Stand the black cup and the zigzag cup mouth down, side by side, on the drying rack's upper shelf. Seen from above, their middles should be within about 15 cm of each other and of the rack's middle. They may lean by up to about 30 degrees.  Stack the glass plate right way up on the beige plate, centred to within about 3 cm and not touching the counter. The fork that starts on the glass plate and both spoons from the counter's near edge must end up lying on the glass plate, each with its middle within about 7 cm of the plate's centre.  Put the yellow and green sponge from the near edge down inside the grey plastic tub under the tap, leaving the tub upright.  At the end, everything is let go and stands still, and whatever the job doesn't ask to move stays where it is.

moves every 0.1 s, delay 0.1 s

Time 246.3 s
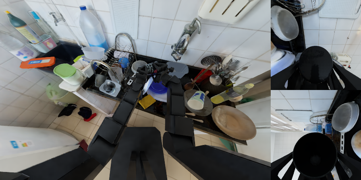C560 R529596350435500576500600500092e558610237 L516596347534499594500400499067e456609239

hold
hold
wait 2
R505500493
R511500487
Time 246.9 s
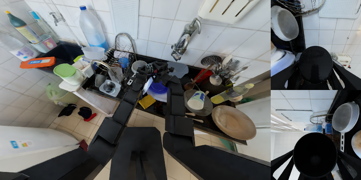C560 R529596350435500576500600500099e558610236 L516596347534499594500400499067e456609239

R525499472
R536498462e530500462 Le489497508
R550499461496506491500e539497459 L496494503500499504500e484495515
R553502464492509482500 L494486508501501510500
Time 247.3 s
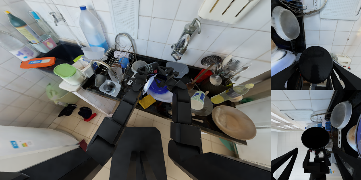C560 R538598339434503575500600497099e564610226 L516598346533502594500400502067e454609241

R553491469494511479500 L486464519502499515500
R553491472492512475500 L481448524503498522500
R555493472490512474500 L477435528505499524500
R553493471491511475500 L477435528505499525500
